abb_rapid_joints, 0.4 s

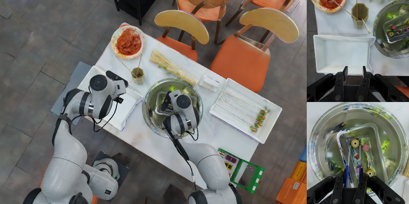R joints 8 39 30 -99 -25 130 -49, 550 99 81, 0 0 -100, 99 15 0, 40. L joints 6 -21 14 -140 6 119 15, 400 431 279, -1 0 -100, 0 -100 0, 45. Camera 352 144 1475, 12 8 -99, 52 -85 0
T_ROB_R: MoveAbsJ [8.3,39.0,30.0,-98.5,-25.1,130.1,-49.4], vmax, fine, tool0;
T_ROB_R: g_MoveTo 40.4;
T_ROB_L: MoveAbsJ [5.7,-20.9,13.6,-139.9,6.3,118.5,15.2], vmax, fine, tool0;
T_ROB_L: g_MoveTo 45.4;

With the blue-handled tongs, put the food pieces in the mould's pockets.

T_ROB_R: MoveAbsJ [7.4,36.4,31.3,-98.7,-23.5,127.7,-50.3], vmax, fine, tool0;
T_ROB_R: g_MoveTo 38.4;
